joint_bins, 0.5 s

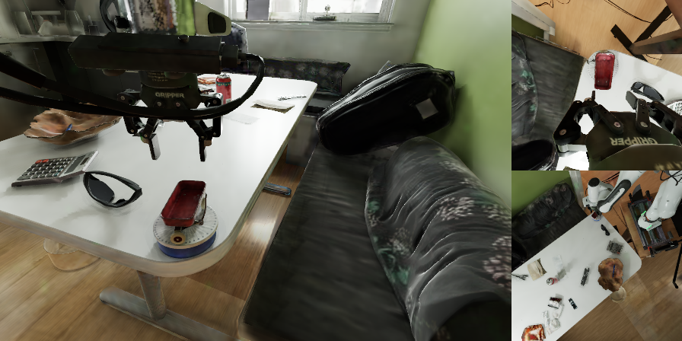R joints -24 10 1 -139 5 151 -68, 456 -190 129, 0 1 -100, -65 76 1, 72. Camera 263 -508 317, 66 55 -51, 65 -76 3

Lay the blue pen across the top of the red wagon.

140 118 138 116 127 131 142 207
